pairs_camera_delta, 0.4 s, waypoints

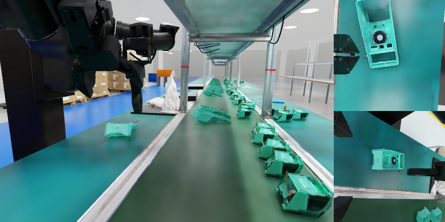R -142 -32 590, 1 64 77, 100 1 -2, 108. L -113 -7 863, 4 98 17, 17 -18 97, 5. Camera 238, 0 -98 -18

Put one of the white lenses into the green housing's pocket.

R: position x=+0 y=+0 z=+0 rotation rx=+0.0 ry=+0.1 rz=+0.0 | L: position x=-58 y=+6 z=-69 rotation rx=+0.7 ry=-9.0 rz=+0.6 grip=-5
